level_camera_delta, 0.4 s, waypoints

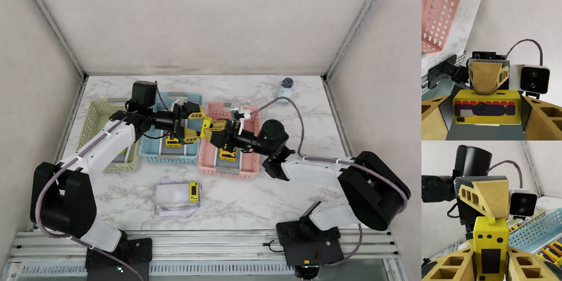R -2 607 399, -96 -7 28, 22 44 87, 25. L -17 606 409, 97 23 0, 21 -89 41, 60. Camera 856, 1 86 51, 100 -1 0

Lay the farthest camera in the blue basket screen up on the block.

R501501501500500500492 L500500500500500500522
